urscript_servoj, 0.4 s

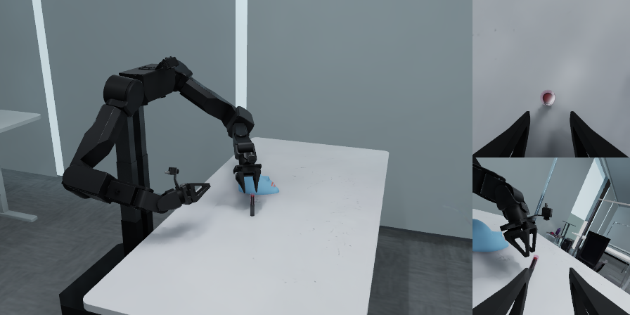R joints 8 41 -5 -90 -7 40 -40, 374 -309 163, 66 72 20, 63 -68 38, 44. L joints 56 -7 -80 76 57 9 -46, 488 -142 97, 34 -56 -76, -85 -52 1, 43. Camera 977 -1675 814, -31 88 -34, 94 34 0
servoj([0.1399, 0.7230, -0.0911, -1.5699, -0.1309, 0.7055, -0.6934]) # right
rq_move(142) # right
servoj([0.9851, -0.1184, -1.3996, 1.3234, 1.0003, 0.1541, -0.8008]) # left
rq_move(146) # left

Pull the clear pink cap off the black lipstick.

servoj([0.9852, -0.0326, -1.4156, 1.1469, 0.9965, 0.0961, -0.7503]) # left
rq_move(147) # left
